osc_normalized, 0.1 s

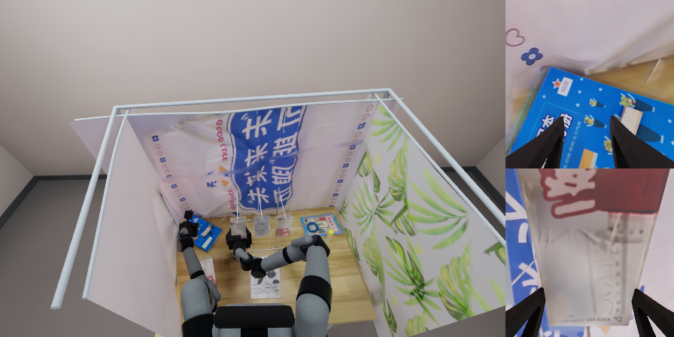R 459 75 243, 97 7 -23, -7 100 1, 74. L 576 341 106, 76 -15 -64, -19 -98 0, 38. Camera -117 -12 1316, 68 0 -74, -2 -100 -3

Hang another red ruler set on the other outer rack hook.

[-0.002, 0.001, -0.002, 0.000, 0.000, 0.000, -0.55, 0.000, 0.000, 0.000, 0.000, 0.000, 0.000, 0.14]
